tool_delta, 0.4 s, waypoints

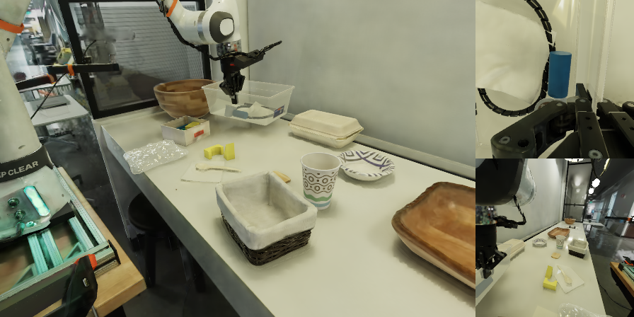R -26 276 1038, 4 99 10, -60 10 -79, 4. Camera 407, -2 45 89, 100 5 0

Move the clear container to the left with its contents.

R505495533502503500496
